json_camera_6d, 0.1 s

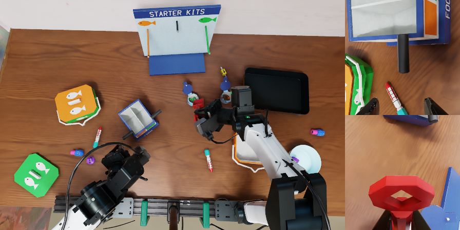R 98 -6 792, -72 -9 68, -36 -80 -48, 13. L -174 122 735, -9 -50 86, 44 75 49, 35. Camera 874, 0 -25 -97
{"right": {"position": [0.098, -0.006, 0.792], "rotation": [-0.591, 0.593, -0.547, -0.356, -0.800, -0.482], "gripper": 0.013}, "left": {"position": [-0.174, 0.122, 0.735], "rotation": [0.892, -0.426, -0.154, 0.443, 0.753, 0.486], "gripper": 0.035}}

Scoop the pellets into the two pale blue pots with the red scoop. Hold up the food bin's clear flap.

{"right": {"position": [0.095, -0.012, 0.783], "rotation": [-0.574, 0.573, -0.585, -0.332, -0.816, -0.473], "gripper": 0.000}, "left": {"position": [-0.174, 0.122, 0.735], "rotation": [0.892, -0.426, -0.154, 0.443, 0.753, 0.486], "gripper": 0.036}}
